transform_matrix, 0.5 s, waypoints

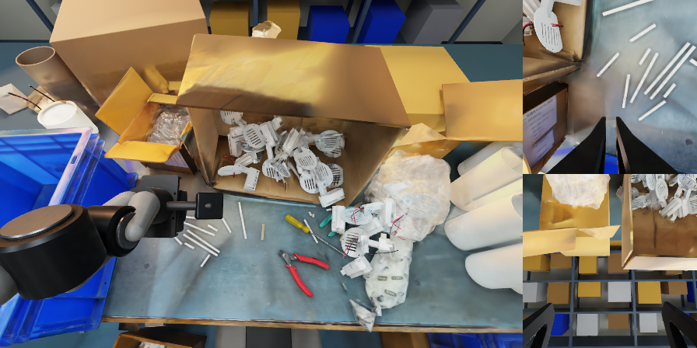R 279 -260 424, 78 -2 -62, 2 100 0, 89. L 405 200 175, 37 -9 -93, -93 0 -37, 8. Camera 240 39 590, 50 0 -86, 0 -100 0
right matrix: -0.619 0.024 0.785 0.279 0.016 1.000 -0.018 -0.260 -0.785 0.002 -0.619 0.424; gripper: 0.089
left matrix: -0.037 -0.930 0.366 0.405 -0.995 0.002 -0.095 0.200 0.088 -0.368 -0.926 0.175; gripper: 0.008

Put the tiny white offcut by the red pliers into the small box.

left matrix: 0.472 -0.702 0.533 0.476 -0.839 -0.543 0.028 0.301 0.270 -0.461 -0.846 0.219; gripper: 0.004
